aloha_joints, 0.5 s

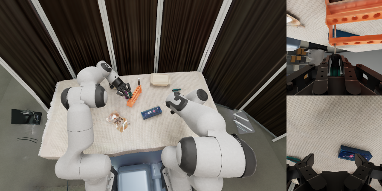R joints -9 -27 0 -169 35 155 63, 370 -291 180, 30 20 -93, -55 83 0, 85. L joints -3 46 -1 -84 -42 81 -81, 533 40 144, -63 -63 -45, 71 -70 -1, 21. Camera -172 -26 1158, 57 -3 -82, -7 -100 -1
[-0.045, 0.799, -0.015, -1.461, -0.736, 1.410, -1.422, 0.25, -0.163, -0.464, 0.008, -2.958, 0.606, 2.703, 1.094, 1.00]

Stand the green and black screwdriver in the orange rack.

[-0.043, 0.799, -0.015, -1.461, -0.741, 1.400, -1.426, 0.00, -0.163, -0.464, 0.008, -2.958, 0.606, 2.703, 1.094, 1.00]
